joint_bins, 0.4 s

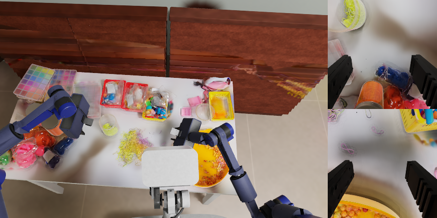R joints -30 91 65 -102 16 81 -42, 505 -52 83, 40 40 -82, 89 -39 25, 44. L joints -32 59 -17 -91 -80 98 46, 510 330 202, -1 -4 -100, -98 22 0, 49. Camera 79 13 1216, 44 -1 -90, -4 -100 0

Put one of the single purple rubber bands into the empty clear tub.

180 148 91 207 144 146 98 138 128 128 128 128 128 128 128 155
